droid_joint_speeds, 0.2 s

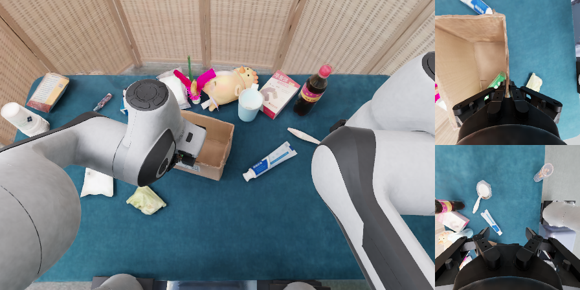R joints -1 -40 1 -154 0 113 46, 326 -252 306, -3 -1 -100, -100 1 3, 85. L joints -10 -10 -10 -154 -3 145 43, 385 112 158, 1 -1 -100, -96 28 -1, 6. Camera 157 -7 858, 36 1 -93, 4 -100 1

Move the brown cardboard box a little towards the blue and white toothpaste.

[0.00, 0.00, 0.00, 0.00, 0.00, 0.00, 0.00, 0.00, -0.04, -0.03, -0.03, 0.00, -0.01, -0.02, 0.00, 1.00]
